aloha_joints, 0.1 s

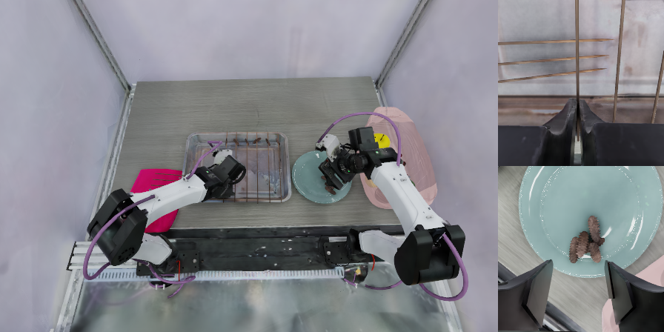R joints 4 65 48 -49 -17 -39, 233 -256 113, 37 33 -87, 72 -69 5, 60. L joints -47 83 48 -32 -21 -39, 228 118 57, 51 -3 -86, -6 -100 0, 2. Camera -154 37 941, 47 -1 -88, -5 -100 -1
[-0.826, 1.454, 0.838, -0.552, -0.372, -0.689, 0.02, 0.073, 1.130, 0.846, -0.857, -0.304, -0.676, 0.69]

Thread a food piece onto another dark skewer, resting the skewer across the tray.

[-0.829, 1.454, 0.839, -0.553, -0.394, -0.694, 0.00, 0.055, 1.128, 0.811, -0.869, -0.347, -0.700, 0.70]
